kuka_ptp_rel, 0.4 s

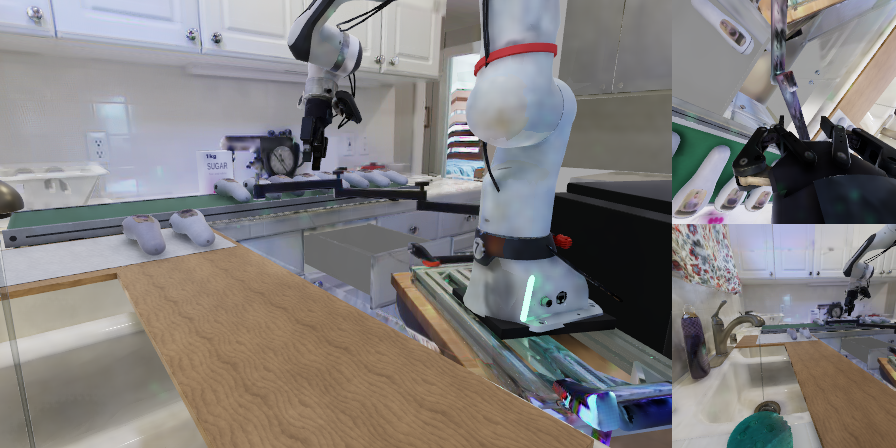R joints -53 9 -12 -114 21 108 -49, 292 -435 159, 18 34 -92, 40 83 39, 68. Camera 400 591 237, -16 -96 -22, -99 17 0

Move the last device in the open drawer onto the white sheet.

PTP_REL {A1 -3.59, A2 1.84, A3 -2.10, A4 2.61, A5 -1.69, A6 -2.73, A7 -10.61}
GRIP(68.1)
